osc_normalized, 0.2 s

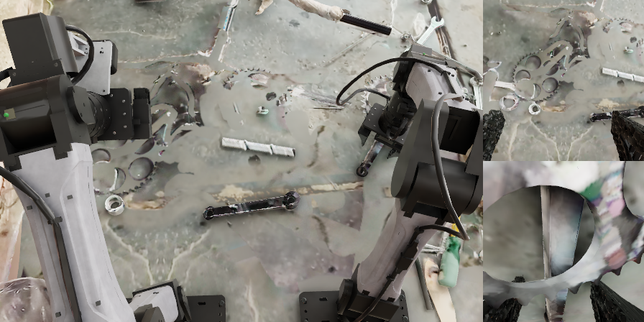R 331 -266 14, -13 7 -99, -54 -84 1, 58. L 277 218 311, 46 0 -89, 0 -100 0, 94. Camera -12 27 865, 35 0 -94, -3 -100 -2

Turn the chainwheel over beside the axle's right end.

[0.000, 0.000, 0.000, -0.002, 0.004, -0.001, -0.15, 0.000, 0.000, 0.000, 0.000, 0.000, 0.000, -1.00]
